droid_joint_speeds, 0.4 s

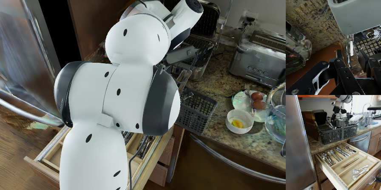R joints 5 23 -8 -95 36 126 -68, 717 63 200, 21 42 -88, -73 67 14, 32. Camera -51 -112 866, 63 17 -75, 27 -96 0

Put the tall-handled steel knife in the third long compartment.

[0.01, 0.04, 0.01, 0.01, 0.01, 0.03, -0.01, 0.64]
